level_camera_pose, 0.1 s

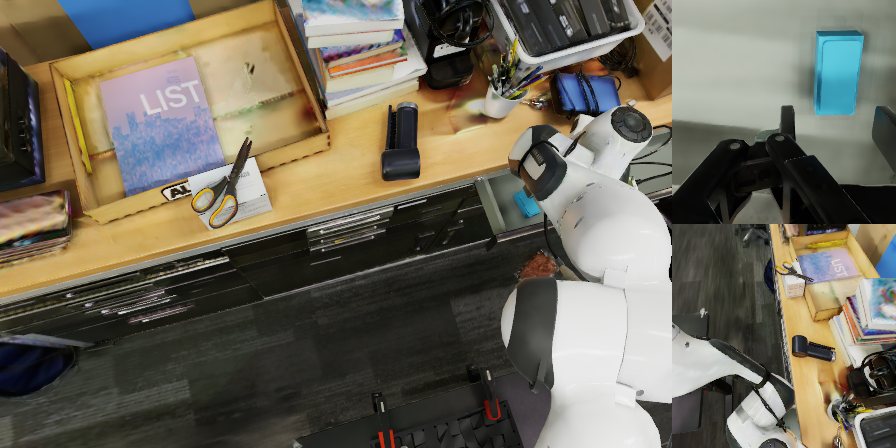R 451 1070 414, -3 100 7, -92 0 -38, 52. Camera 1340, 0 95 30, 100 0 0
R613767354497600507408500462052

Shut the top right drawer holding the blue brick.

R615757334492599509404494474026
